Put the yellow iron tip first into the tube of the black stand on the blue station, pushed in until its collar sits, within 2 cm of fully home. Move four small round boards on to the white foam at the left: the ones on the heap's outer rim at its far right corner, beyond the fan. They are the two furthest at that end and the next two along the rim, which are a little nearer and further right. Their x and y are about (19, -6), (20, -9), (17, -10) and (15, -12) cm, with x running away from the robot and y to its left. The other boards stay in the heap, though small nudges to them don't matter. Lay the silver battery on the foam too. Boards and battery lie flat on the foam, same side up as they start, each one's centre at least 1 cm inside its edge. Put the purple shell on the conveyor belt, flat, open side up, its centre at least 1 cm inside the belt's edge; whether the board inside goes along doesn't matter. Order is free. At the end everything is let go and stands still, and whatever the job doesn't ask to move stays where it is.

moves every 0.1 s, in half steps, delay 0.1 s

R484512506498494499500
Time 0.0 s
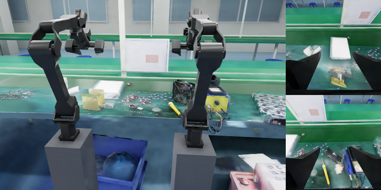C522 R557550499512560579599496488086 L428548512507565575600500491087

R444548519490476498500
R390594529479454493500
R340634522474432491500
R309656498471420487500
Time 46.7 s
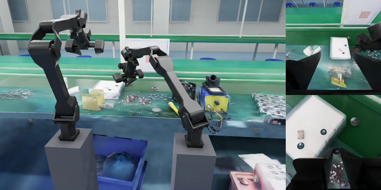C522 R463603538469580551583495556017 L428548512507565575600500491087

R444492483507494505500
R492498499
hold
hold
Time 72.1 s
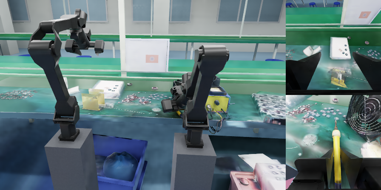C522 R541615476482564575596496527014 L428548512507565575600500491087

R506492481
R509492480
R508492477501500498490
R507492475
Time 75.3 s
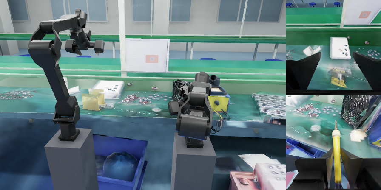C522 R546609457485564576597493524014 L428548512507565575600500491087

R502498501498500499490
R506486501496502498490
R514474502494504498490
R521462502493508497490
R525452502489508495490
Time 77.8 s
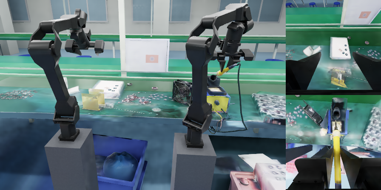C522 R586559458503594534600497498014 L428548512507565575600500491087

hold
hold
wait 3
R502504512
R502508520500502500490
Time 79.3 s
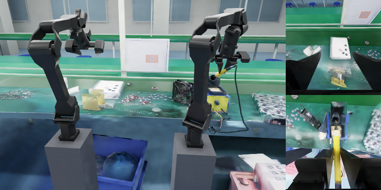C522 R587563467504594534600497497013 L428548512507565575600500491087

R501508513
R501508513
R499508513
R500508511
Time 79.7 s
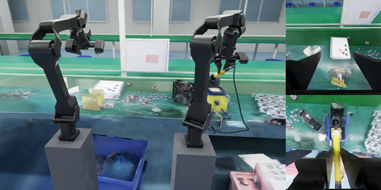C522 R588564469504594534600497497013 L428548512507565575600500491087

R500506509
R500506509
R500506509
R501506507
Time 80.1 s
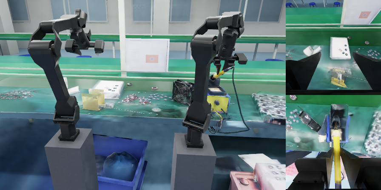C522 R588565471504594534600496497013 L428548512507565575600500491087

R501506507
R499504506
R499504506
R500504509
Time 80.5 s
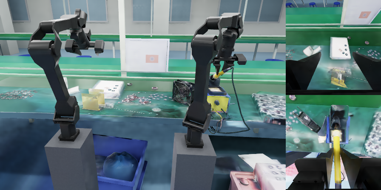C522 R588566472504594534600497497013 L428548512507565575600500491087

R500504509
R499506508
R500504509
R501506507
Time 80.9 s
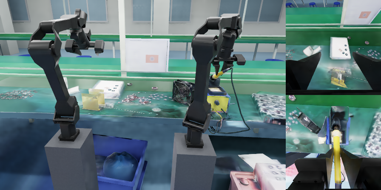C522 R588567474504594534600496497013 L428548512507565575600500491087

R500504504
hold
hold
hold
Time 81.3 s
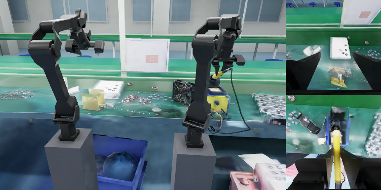C522 R588568475504594534600496497013 L428548512507565575600500491087

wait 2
R499500502502500501490
R500500504504500500490
R500504509
R500504511
R500504511
R500504509
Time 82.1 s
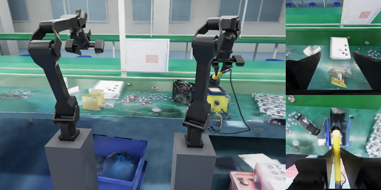C522 R588569476504594535600496497013 L428548512507565575600500491087

R500504509
R500504509
R500504511
R501502507
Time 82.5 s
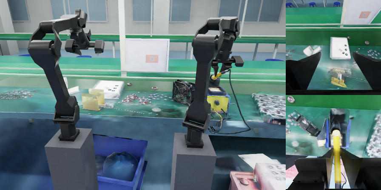C522 R588570478504594535600496497013 L428548512507565575600500491087

R499502506
R501502507
R500504509
R500504509
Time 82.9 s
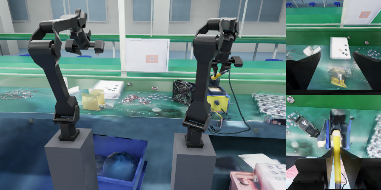C522 R588571479504594535600496497013 L428548512507565575600500491087

R499502508
R501504507
R500504509
R501502507
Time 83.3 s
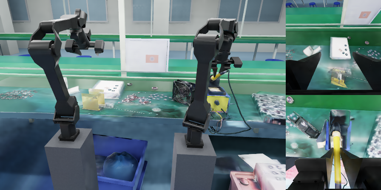C522 R588572481505594535600496497013 L428548512507565575600500491087

R499500502
hold
hold
hold
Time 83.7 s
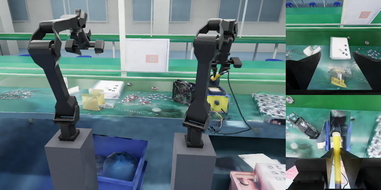C522 R588572481504594535600496497013 L428548512507565575600500491087

R500500500502502501526
R500500500502500501526
R500500500500500500522
hold
hold
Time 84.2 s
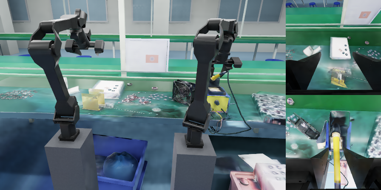C522 R588572481505593536600496496038 L428548512507565575600500491087

hold
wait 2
R500488500
R500476500
R500480500
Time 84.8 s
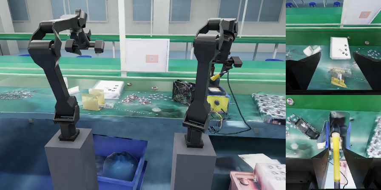C522 R588569481505593536600496496038 L428548512507565575600500491087

R498482499499500502516
R498478499499500502516
R498482499500500500507
R500482500500500500514
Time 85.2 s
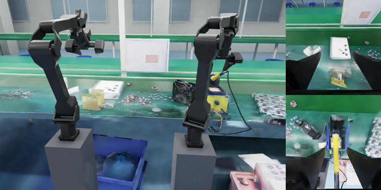C522 R588565481504593535600497496054 L428548512507565575600500491087

R500476500500500500516
R500480500500500500507
R499482497500500500513
R500478500500500500517
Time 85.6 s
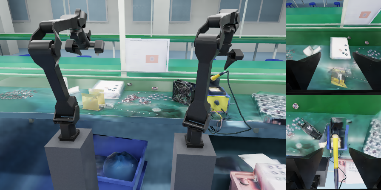C522 R588562481504593535600497497079 L428548512507565575600500491087

R500482500500500500507
R500494500
hold
hold
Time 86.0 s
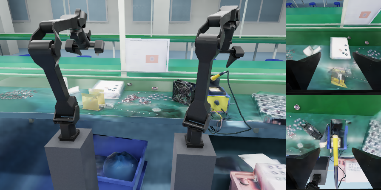C522 R588559481504593536600497496086 L428548512507565575600500491087

hold
hold
hold
hold
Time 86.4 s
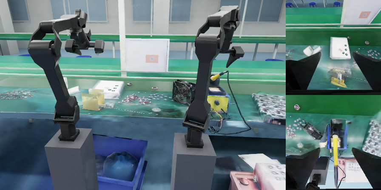C522 R588559481504593535600497496086 L428548512507565575600500491087

hold
hold
hold
hold
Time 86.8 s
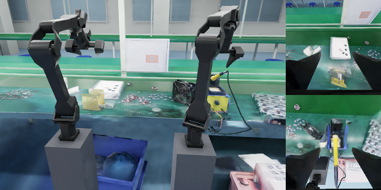C522 R588559481504593535600497497086 L428548512507565575600500491087

hold
hold
hold
hold
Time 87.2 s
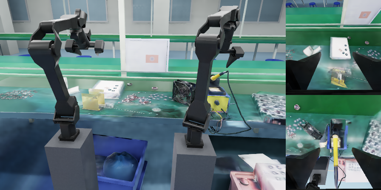C522 R588559481504593535600497497086 L428548512507565575600500491087

done
